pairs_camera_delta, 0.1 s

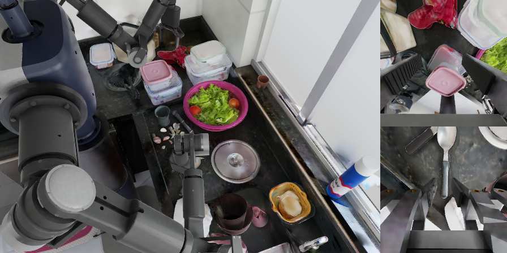R -21 211 1079, 4 48 88, 92 32 -22, 30. L -101 -403 1271, -9 59 80, 86 45 -24, 74. Camera 1068, 0 -58 -82

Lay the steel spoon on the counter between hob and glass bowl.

R: position x=+2 y=+5 z=+7 rotation rx=+0.0 ry=+0.4 rz=+0.4 grip=+2 | L: position x=+0 y=+0 z=+0
